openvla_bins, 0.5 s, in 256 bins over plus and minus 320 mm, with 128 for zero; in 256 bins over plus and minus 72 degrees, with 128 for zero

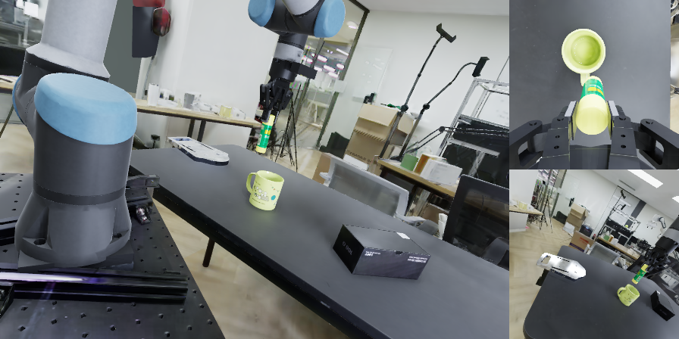R 44 -156 843, -27 91 30, -63 6 -77, 28. Camera 349, 27 -91 -30

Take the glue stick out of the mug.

65 131 163 130 128 129 1
